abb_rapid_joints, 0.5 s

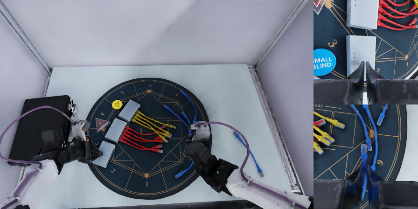R joints 45 84 36 2 31 25, 290 -119 62, 79 7 -61, 11 -99 3, 6. L joints 15 80 34 -20 41 13, 258 267 52, 48 -56 -68, -25 -82 51, 0. Camera 63 48 837, 47 -2 -88, 0 -100 2
T_ROB_R: MoveAbsJ [45.1,83.9,35.6,2.4,30.7,25.0], vmax, fine, tool0;
T_ROB_R: g_MoveTo 5.6;
T_ROB_L: MoveAbsJ [15.3,79.5,33.7,-20.2,41.2,13.1], vmax, fine, tool0;
T_ROB_L: g_MoveTo 0.0;

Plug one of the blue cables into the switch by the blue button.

T_ROB_R: MoveAbsJ [45.2,75.9,47.8,-15.5,30.8,25.1], vmax, fine, tool0;
T_ROB_R: g_MoveTo 0.0;
T_ROB_L: MoveAbsJ [15.8,80.6,31.4,-17.5,42.1,14.2], vmax, fine, tool0;
